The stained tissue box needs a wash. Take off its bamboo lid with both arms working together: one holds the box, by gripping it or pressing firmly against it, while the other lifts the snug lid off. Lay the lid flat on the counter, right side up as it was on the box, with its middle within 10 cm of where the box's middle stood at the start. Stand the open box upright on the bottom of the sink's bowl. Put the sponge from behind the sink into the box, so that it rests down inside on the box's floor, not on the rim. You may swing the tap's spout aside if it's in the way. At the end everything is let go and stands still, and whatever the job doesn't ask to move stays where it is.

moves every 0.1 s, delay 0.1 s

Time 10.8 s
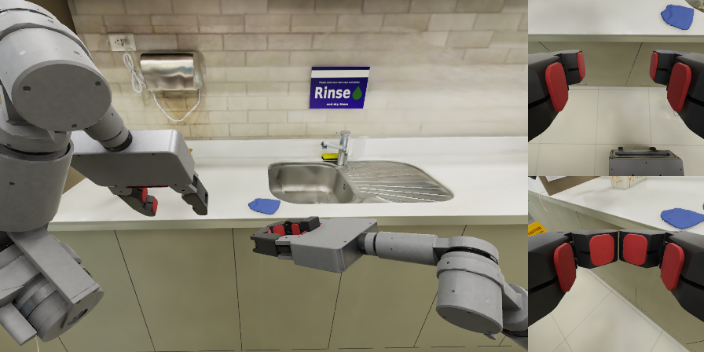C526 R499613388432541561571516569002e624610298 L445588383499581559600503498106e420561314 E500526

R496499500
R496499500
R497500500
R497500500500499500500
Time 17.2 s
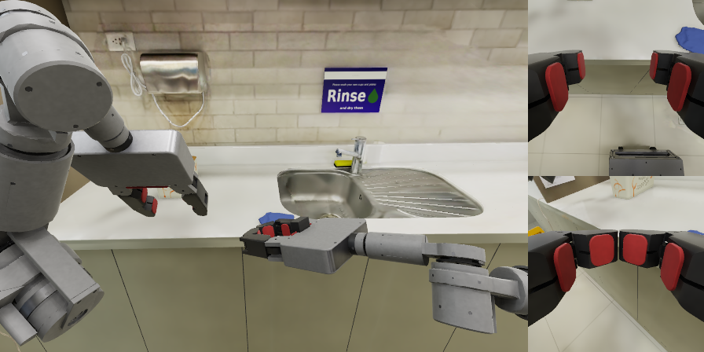C526 R490615389429539559568516572002e635590308 L444592386499581559600503498106e418564317 E500526

B518508500
B518508500
B519508500
B519509500
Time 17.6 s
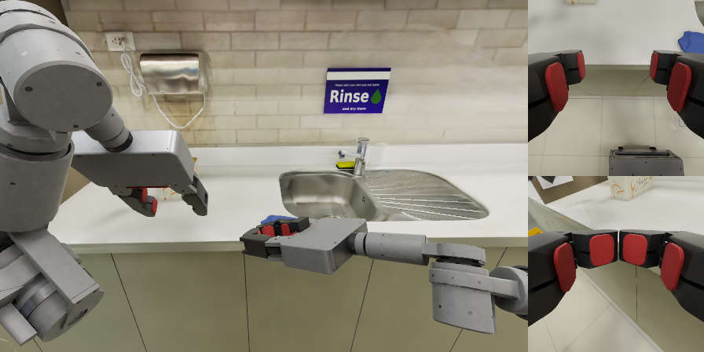C526 R490610387430539559569516571002e634585305 L444587384499581559600503497106e417560316 E500526

B519509500
B519509500
B518509500
B518508500
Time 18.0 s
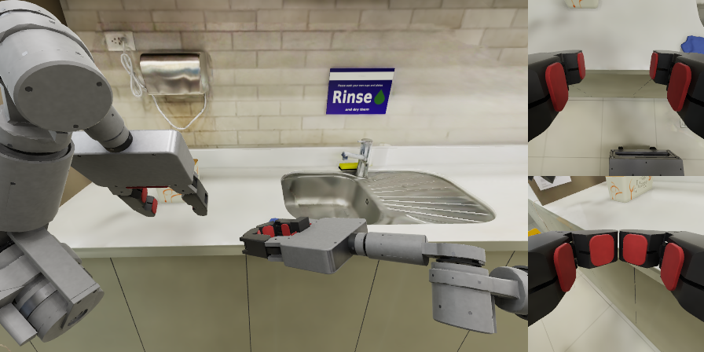C526 R491608390429539559568516572002e636583309 L445585386499581559600503498106e419558318 E500526

B518508500
B519508500
B519509500
B519509500
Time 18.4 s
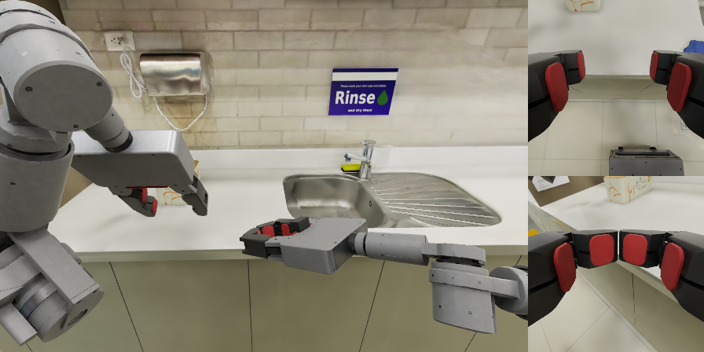C526 R488610388429539559568516571002e632585307 L441587385499581559600503498106e415559316 E500526

B519509500
B518509500
B518508500
B518508500
